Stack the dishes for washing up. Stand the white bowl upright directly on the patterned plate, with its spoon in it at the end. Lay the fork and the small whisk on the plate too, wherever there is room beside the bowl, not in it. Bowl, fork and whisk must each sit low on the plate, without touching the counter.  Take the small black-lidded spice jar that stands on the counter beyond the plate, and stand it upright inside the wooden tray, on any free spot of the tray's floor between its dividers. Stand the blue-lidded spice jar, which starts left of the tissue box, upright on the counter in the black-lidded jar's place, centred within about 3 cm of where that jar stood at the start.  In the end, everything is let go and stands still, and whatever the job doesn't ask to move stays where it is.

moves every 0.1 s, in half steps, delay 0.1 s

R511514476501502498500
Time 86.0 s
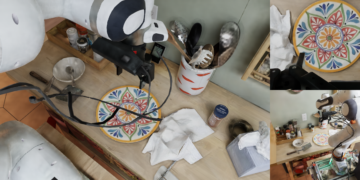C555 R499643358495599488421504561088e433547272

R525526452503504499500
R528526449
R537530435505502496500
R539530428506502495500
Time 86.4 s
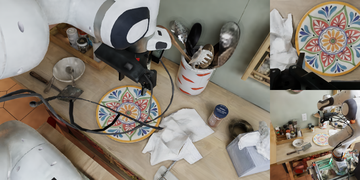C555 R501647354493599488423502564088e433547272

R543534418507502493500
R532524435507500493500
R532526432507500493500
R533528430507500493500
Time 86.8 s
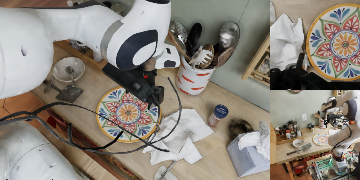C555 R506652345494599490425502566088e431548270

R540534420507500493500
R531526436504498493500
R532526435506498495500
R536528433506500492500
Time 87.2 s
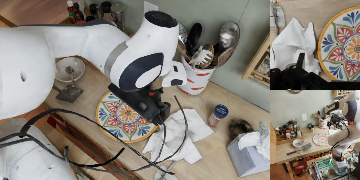C555 R511657335494600492426501567088e429549268

R541534422507500493500
R533526438506500495500
R531526436506500495500
R533528433504500493500
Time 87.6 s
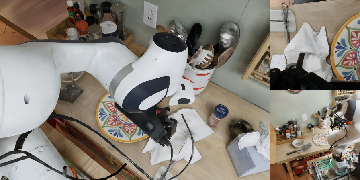C555 R516662325495600494428500569088e427549267

R540534423506500492500
R532526439504500493500
R534530436503500495500
R535530437503500495500
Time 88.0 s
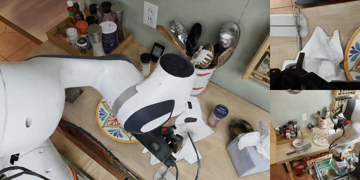C555 R520666316497600497429500571088e427550267

R538534434
R535532437502500497500
R530528445
R529524454501498496500
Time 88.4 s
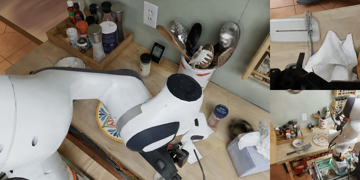C555 R525671308498600499431499572088e429549268

R524520461
R521516466
R519514469501498496500
R516512472
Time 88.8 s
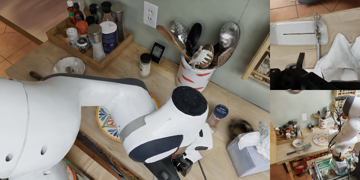C555 R527673305498600499431499573088e430548269

R516512472
R516512472
R515510474
R512506479
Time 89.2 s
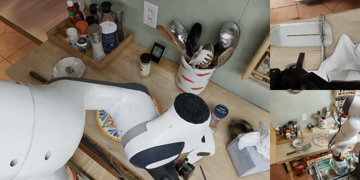C555 R528675302499600500432499573088e432548270

R511504483
R509502487
R509500487e503502492
R509500487
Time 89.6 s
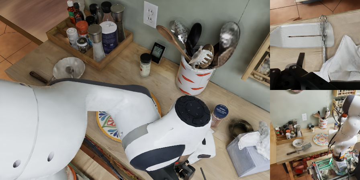C555 R528675301499600500432499573088e432548270

R507500490
R504500498
R502498504
R499498504
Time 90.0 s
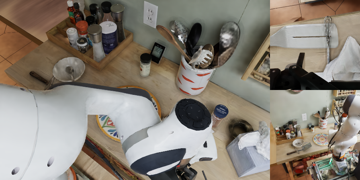C555 R529675299500600499431501572088e432548270

R499498504
R499500504
R499498504
hold
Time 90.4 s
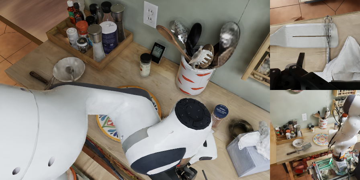C555 R529675300500600499430501572088e432548269

hold
hold
hold
R501526503502500501460
R501554506502498501460
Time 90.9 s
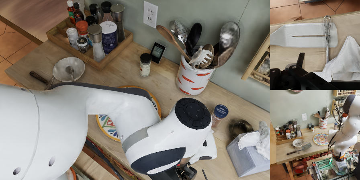C555 R529675300500600500430500571087e433548270

R500584507502496501460
R497604508499492502460
R498592503498492503460
R500590500497494505466
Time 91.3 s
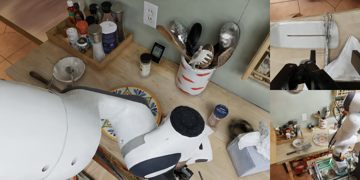C555 R529684302502600502429500570053e440546272

R501588498497498505475
R502580497498500503484
R501572496498500503493
R500558493
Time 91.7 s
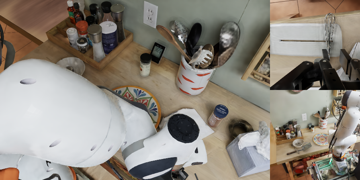C555 R530696303501600501427500569024e453545280

R500544493
R500532493
R502524494
R502518494
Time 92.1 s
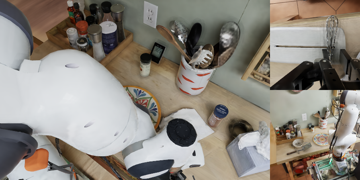C555 R529700303500600500427500569023e459546285

R503514495
R503510495
R503508495
R503508495
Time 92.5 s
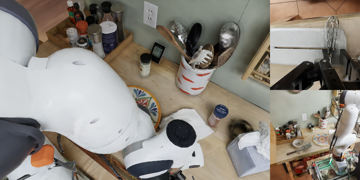C555 R529701303500600500427500569023e460546287

R503508495
R503508495499500502477
R503506495499500502477
R502504497497500501480
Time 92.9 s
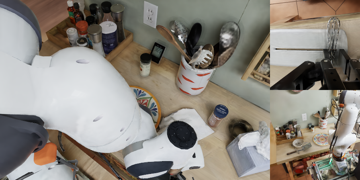C555 R529702302500600501427500569016e461546287

R503502499500500500489
R497500501500500500493
R497500501500500500493
R497500501500500500493
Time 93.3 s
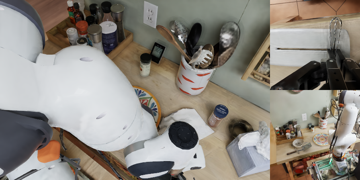C555 R530702302500600500427500569008e462546288

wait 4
R497496501
R497490501
R484490482
R470488463
R457488446
R445486439
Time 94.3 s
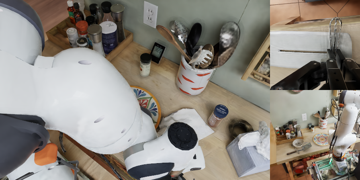C555 R529702299500600499426501567008e461546287

R447484447504506501493
R452480460504506501493
R465450476504506501493
R476420489
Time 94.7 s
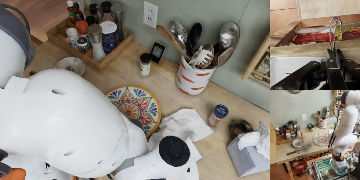C555 R523701290499600499426500567008e453545280

R485392497
R490374500502504497493
R494398498502504494493
R496428495502504494493e390528445
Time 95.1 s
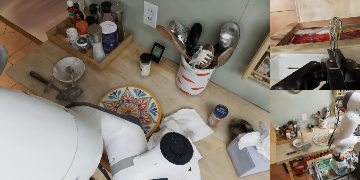C555 R522689291498600500426498567008e439546273

R494460491499506497493e433520464
R490480490498506499493
R488490489
R488492492
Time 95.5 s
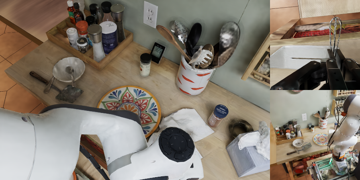C555 R522685291500600501426499568008e431548269

R490492493
R495492497
R497494498
hold
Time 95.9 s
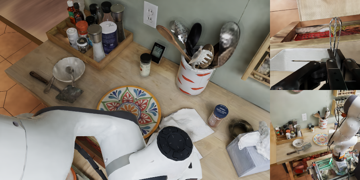C555 R521684290500600500427500569008e429549268

hold
hold
hold
hold
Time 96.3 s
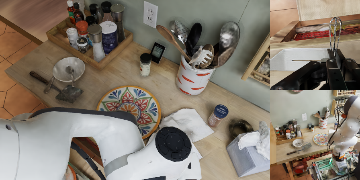C555 R521684290500600501428500569008e427550267

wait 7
R498474513
R494446530
R487444559
R483450585
R476464607
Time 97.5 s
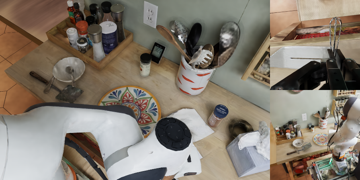C555 R520680292500600498427501568008e424551266

R476478592506502502493
R470490593506502502493
R468496597505504503493
R466500607506504502493
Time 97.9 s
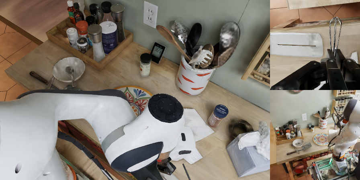C555 R518677304501600498427502568008e423551264

R471500592506504502493
R473502593506502502493
R474506599506504502493e545488501
R472508609506504502493
